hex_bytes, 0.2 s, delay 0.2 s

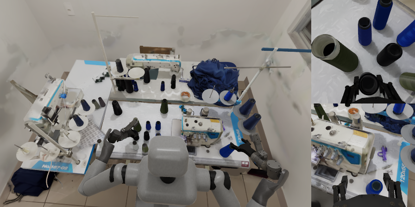R 509 1040 358, -26 60 76, 95 -1 32, 72. L -155 1268 512, 44 79 43, 69 0 -72, 37. Camera 1380, 0 85 52, 100 0 0

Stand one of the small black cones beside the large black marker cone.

8008008008008008000007F26A77548078037FECB3
